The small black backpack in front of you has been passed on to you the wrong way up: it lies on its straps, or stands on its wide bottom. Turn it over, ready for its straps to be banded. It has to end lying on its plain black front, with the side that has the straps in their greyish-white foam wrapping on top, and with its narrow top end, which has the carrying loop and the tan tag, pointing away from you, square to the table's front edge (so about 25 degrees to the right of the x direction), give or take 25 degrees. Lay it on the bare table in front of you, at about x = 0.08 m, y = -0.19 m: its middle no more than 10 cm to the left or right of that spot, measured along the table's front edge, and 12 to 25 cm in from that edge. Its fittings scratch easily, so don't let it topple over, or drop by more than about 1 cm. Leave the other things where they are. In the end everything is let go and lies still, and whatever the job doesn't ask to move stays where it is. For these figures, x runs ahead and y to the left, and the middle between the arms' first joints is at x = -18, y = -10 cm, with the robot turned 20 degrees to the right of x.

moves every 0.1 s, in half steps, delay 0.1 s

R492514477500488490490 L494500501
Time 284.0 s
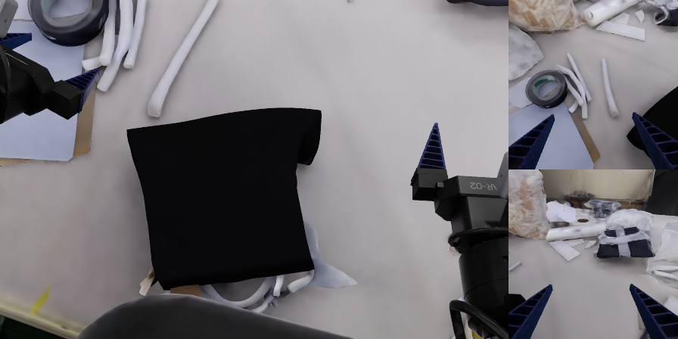C572 R566661316507524597600498494104e561655182 L440669344540560569587498451104e401653240

R485526454501476479490 L487500505
R477540440498472476484 L483500506
R470542437499470478488 L483500506
R480528460499482488493 L489500505
R478528462497484486489 L489500505
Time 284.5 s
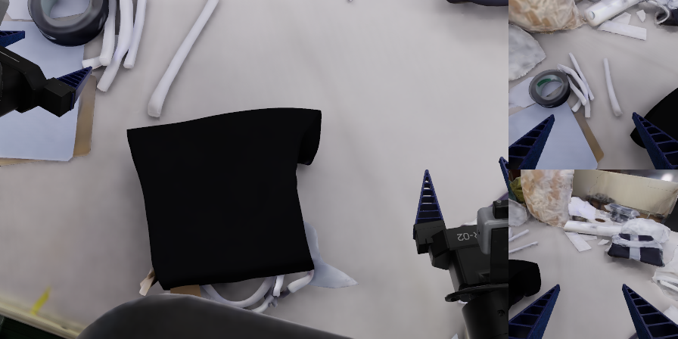C572 R561667305491523597597482514084e573644171 L437669345540561569587498451104e400652240

R464526455500478482489 L487498505
R472526460499482486494 L489498505
R470528460499482486488 L489498505
R462530454502478481489 L489498505
R467530457499482486494 L489498505
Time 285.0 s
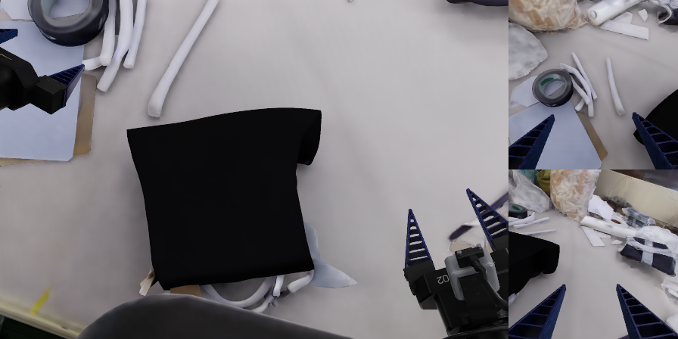C572 R554672295478524594590468529066e579635165 L434669346540561569587498451104e399651241

R465528459499482486489 L489500505
R456528455500478482489 L487500505
R461528458499480486494 L489498505
R459526460501480485489 L489498505
R453530458500478482489 L487498505
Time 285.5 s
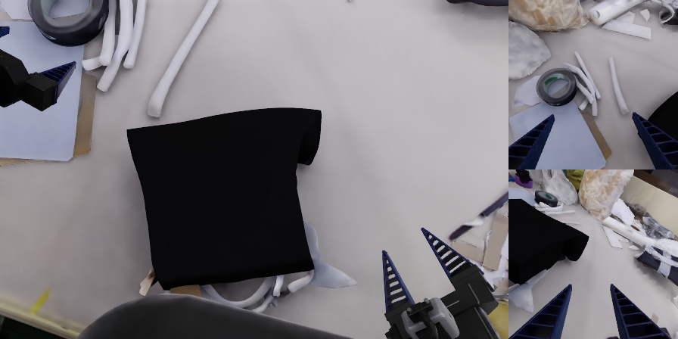C572 R544679285465528590578456544050e584629163 L432669347540561569587498451104e398651241

R458528461499482486494 L489498505
R458524463501480485500 L495498503
R451528458500476482500
R457524467498482484500
R456522472501480485500
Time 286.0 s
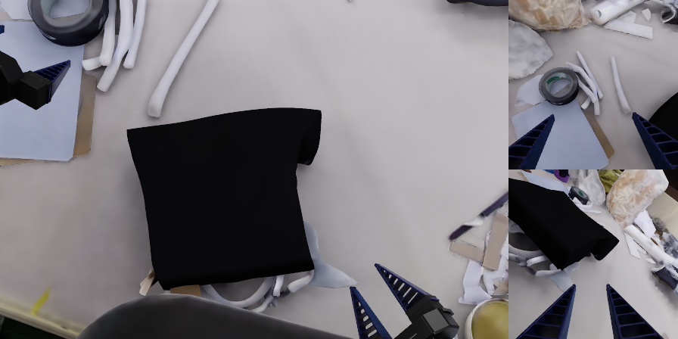C572 R533685275454534582561445557042e586626163 L430669347540561569587498451104e397650241

R447524468502476481500
R458522473501482485500
R455520476501480485500
R446526474501474479500
R463518482501482485500
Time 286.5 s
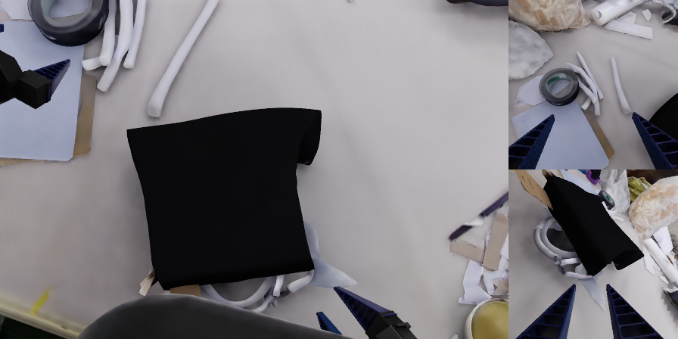C572 R520692268445543572538436567042e589627167 L430669347540560569587498451104e397650241

R464516486501482487500
R457522484502476481500
R466514488501482485500
R472510495501484487500
R470514497501482485500
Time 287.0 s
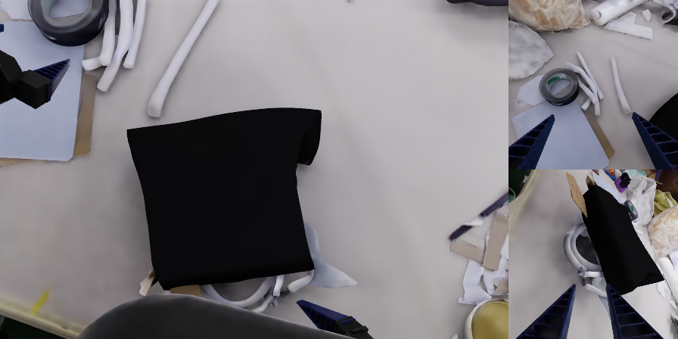C572 R512696265440549564521433571042e592630174 L430669347540560569587498451104e397650241

R470512497501482487500
R479508497500486492500
R485508499500488492500
R486506503502490491500
R488504503502490493500
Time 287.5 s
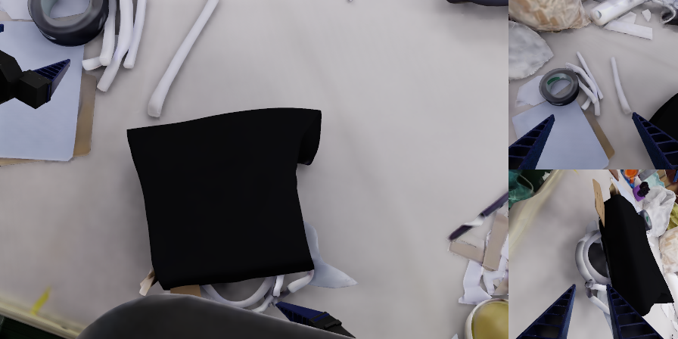C572 R507699264438555556505431573042e595632183 L430669347540560569587498451104e397650241

R486504503501490494500
R488506503500492492500
R490506502501492494500
R488502501501492496500
R494502501
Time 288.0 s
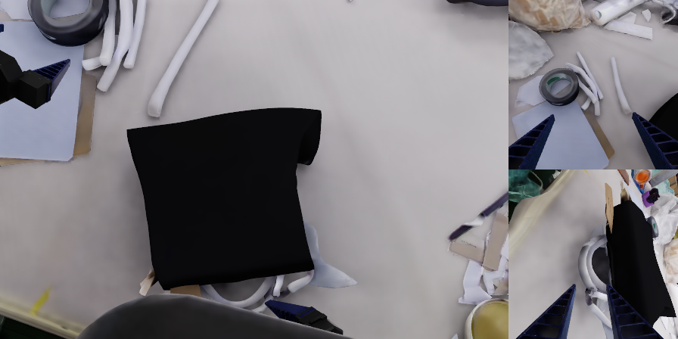C572 R504700265437558552496431572042e596634189 L430669347540560569587498451104e397650241

hold
hold
hold
R473514507498502500494
R455526511499504502494
R459524510
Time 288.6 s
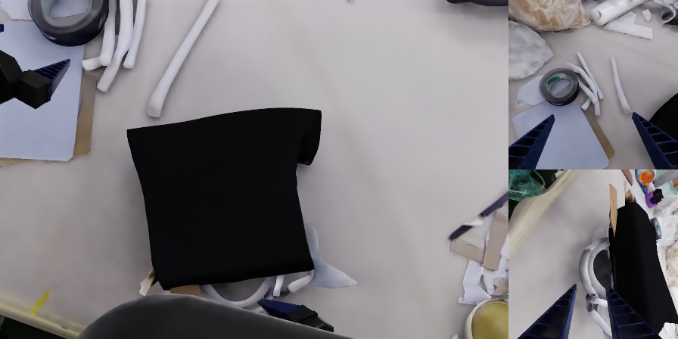C572 R499703266437558552496431572037e593637191 L430669347540560569587498451104e397650241

R474526511
R479524515
R481518517
R487516514
R488512509
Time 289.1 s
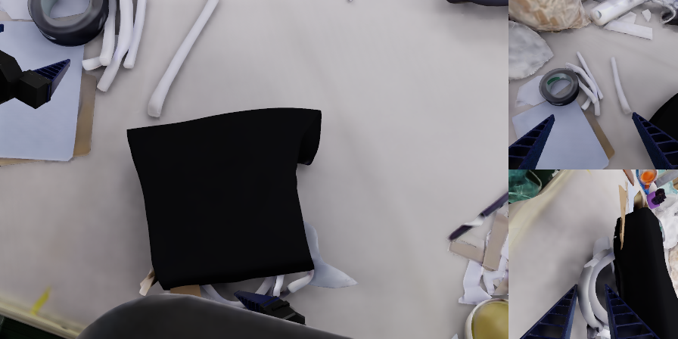C572 R493708270437558552496431572037e586644193 L430669347540560569587498451104e397650241

R492512508
R491510506
R492510508
R490508509
R491508506
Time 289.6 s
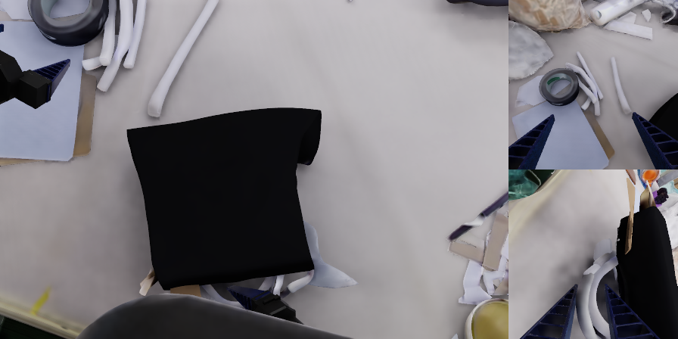C572 R491710271437558552496431572037e584647195 L430669347540560569587498451104e397650241

R497506503500502500463
R500504500500502500463
R502502500500500500477
R502502500500500498483
R502502500500500498483
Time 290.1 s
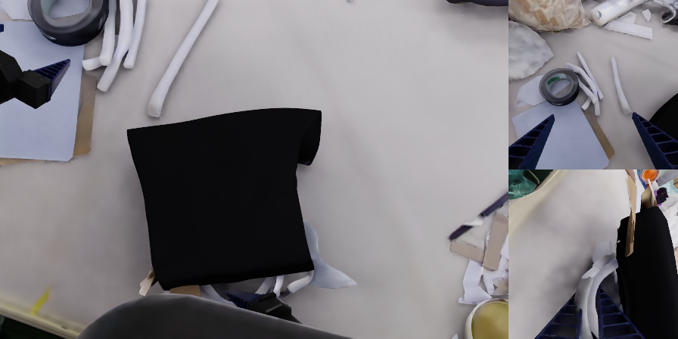C572 R490710272438558552496431572017e583648195 L430669347540560569587498451104e397650241

R502502500500500500483
hold
hold
hold
hold
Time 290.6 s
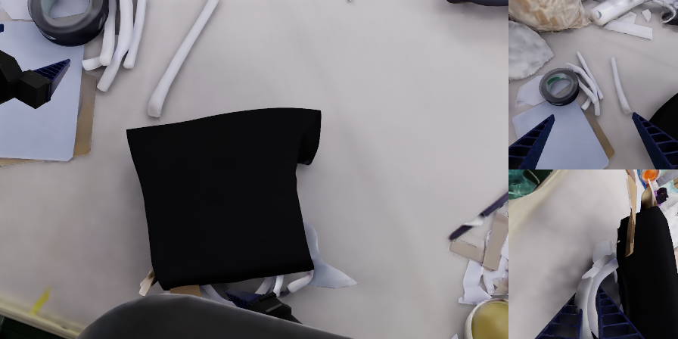C572 R490711272438558552496431572017e583647196 L430669347540560569587498451104e397650241

R502476501489500497490
R505448505480500495490
R497416515479500499490
R494402524481500498490
R492392543485500497490
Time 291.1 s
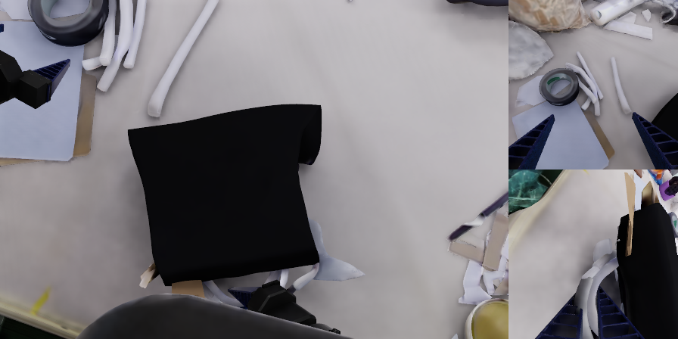C572 R492702272441569542495444583016e587645207 L430669347540560569587498451104e397650241

R490386552487502499490
R488386563489502497490
R487392567490502494490
R488398577494502493490
R490404577492504494490
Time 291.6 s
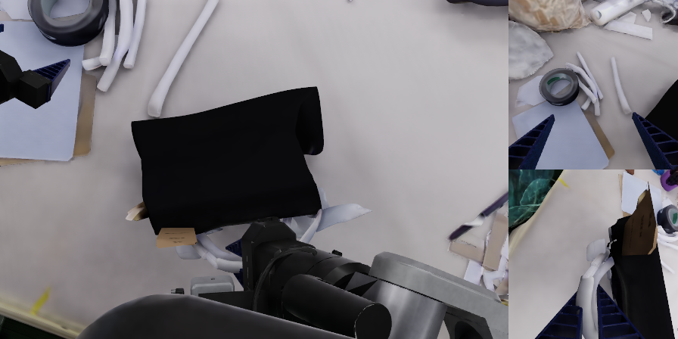C572 R492679283447579531494460592017e584638235 L430669347540560569587498451104e397650241

R492412584494506491490
R491416589495506489490
R491426591494506485490
R492432595494506485490
R493428582492508485490e448400572
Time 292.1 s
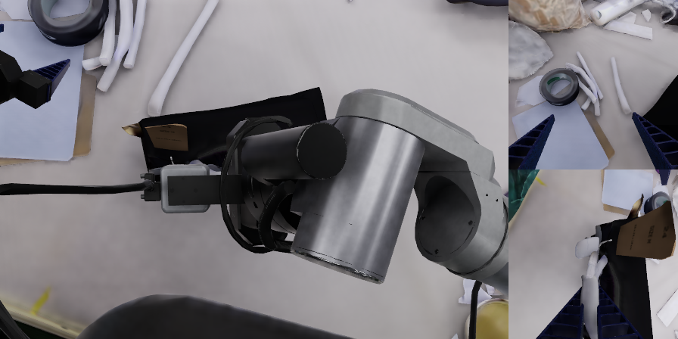C572 R492662302459588525494470595015e572624259 L430669347540560569587498451104e397650241

R496420569488512484490e448386564
R502438516481514488490
R505462468474518496490
R504482441469516501490e503464505
R504484441472514503490e513462503
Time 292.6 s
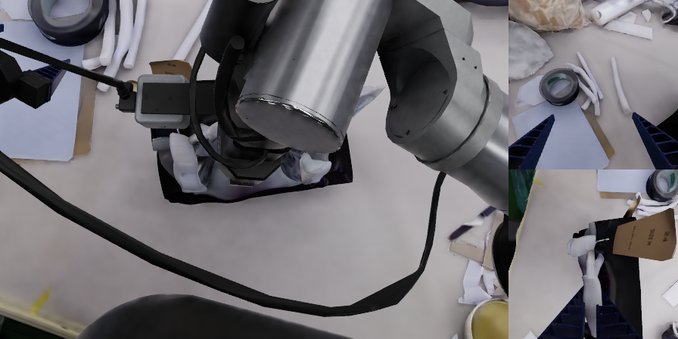C572 R493650306470595511504489599013e563606270 L430669347540560569587498451104e397650241

R512488441471514501490
R512490437469514501490
R509494436468514506490
R509498434466514506490e531488490
R509508436468512506490e538486487
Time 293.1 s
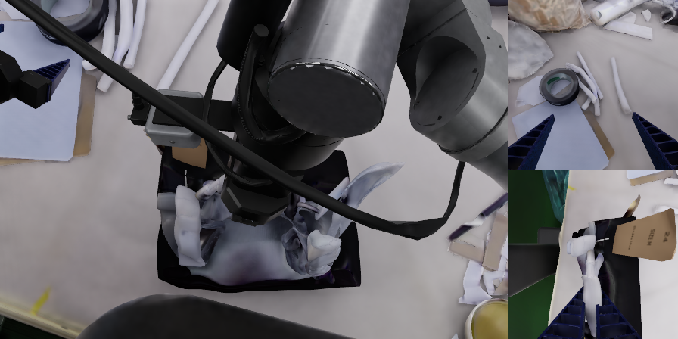C572 R496649289469594488517519597013e566604269 L430669347540560569587498451104e397650241

R510514448474510504490
R506516457481508505490
R502516465485506506490
R502514473487504505490e524488490
R500514475489504505490e523478492
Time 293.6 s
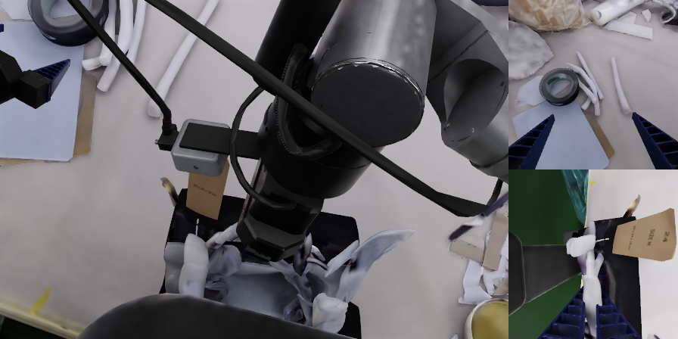C572 R499653276463588471524539589013e573605266 L430669347540560569587498451104e397650241

R503510485492504502490
R498506484492502502490
R498506484493502504490
R499506486495502503490
R499504486495502503490e509488496
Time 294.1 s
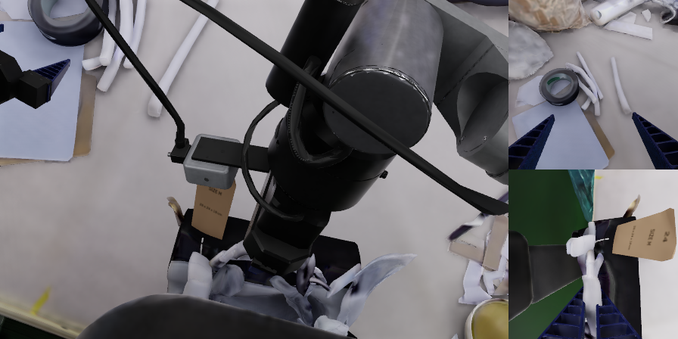C572 R500656274462587468525544586013e576603264 L430669347540560569587498451104e397650241

R498506484492502502490e510486498
R501506487
R500504492
R500504492
R500504492
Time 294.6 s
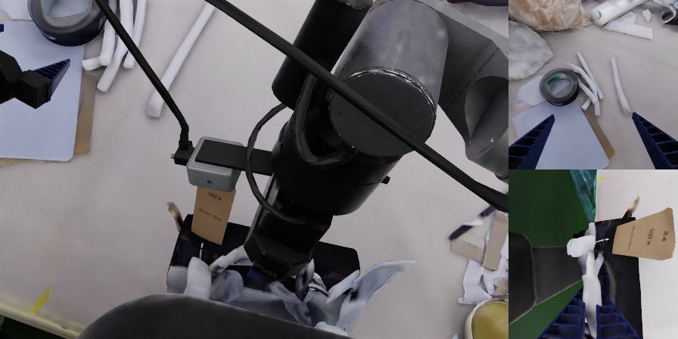C572 R499656272460585466526546585013e578602264 L430669347540560569587498451104e397650241

R500504492
R500504492
R500504492
R500504492
R500504492
R500504492
R500504492
R500504492
R500504492
R500504492
R511512520502500500490
R524520546506500499490
R524522550507502496490
R524526550507502494490
R524530556507502496490
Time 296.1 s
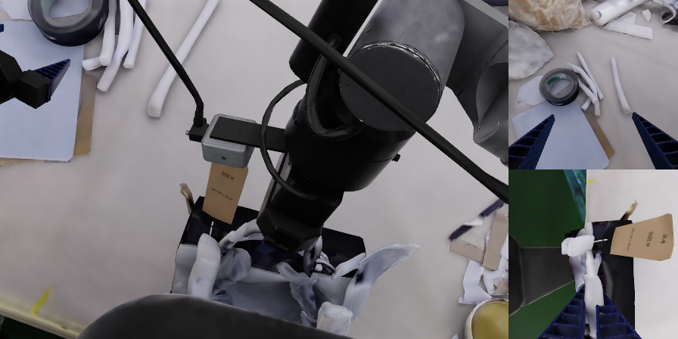C572 R502659281460586470527543586012e577602264 L430669347540560569587498451104e397650241

R521528551507502496490
R518532549507502496490
R518536555509502496490
R516534550508504498490
R514536548508502498491
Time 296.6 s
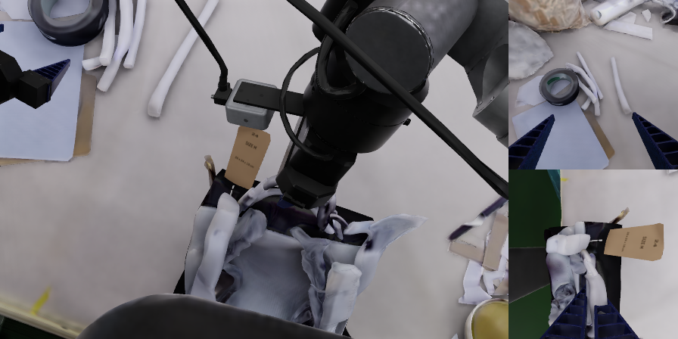C572 R508666295462590477530535589010e575603265 L430669347540560569587498451104e397650241

R515544552510502498491
R513542546510504498491
R514546540510504498491
R512552540510502498492
R510550534508502498492
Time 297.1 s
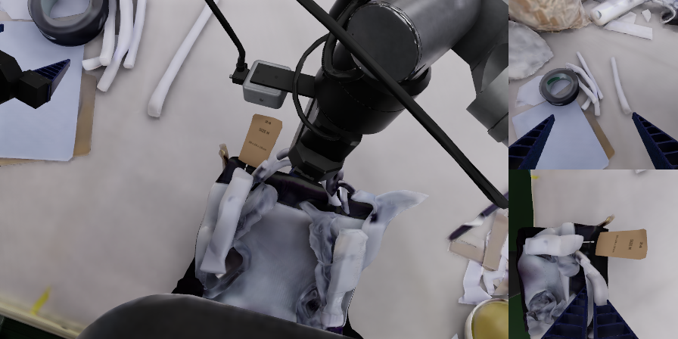C572 R512677307463592487533526591008e573606266 L430669347540560569587498451104e397650241

R510554531507502496492
R509564529510502498492
R504560524510502498492
R503558514508502498492
R497554511508502498492
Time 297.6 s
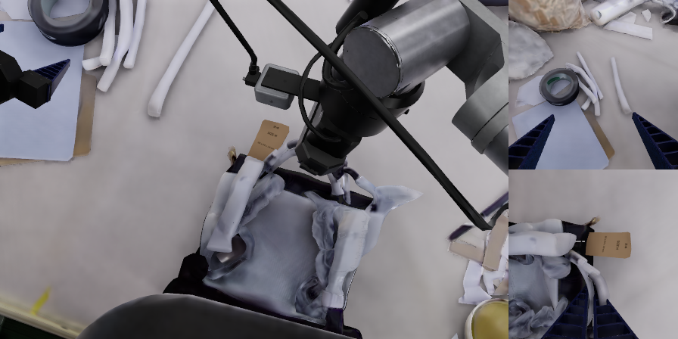C572 R516691316466594496536517592008e570612265 L430669347540560569587498451104e397650241

R499550506506502499492
R495536503504500501492
R496530501504500501492
R496528499
R495526495502500500491
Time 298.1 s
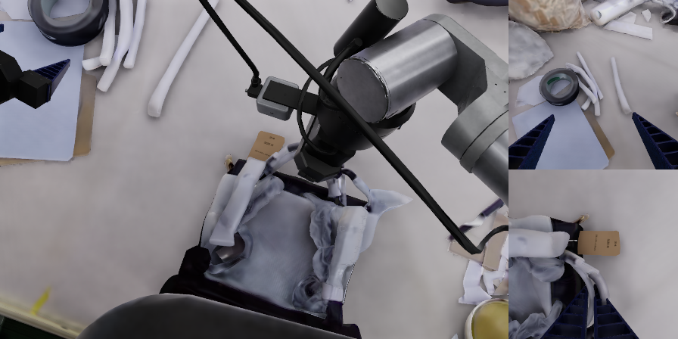C572 R517700317466594501538512592009e570616264 L430669347540560569587498451104e397650241

R495522495
R493518496502500500491
R493518498
R493518498504500499491
R493518496
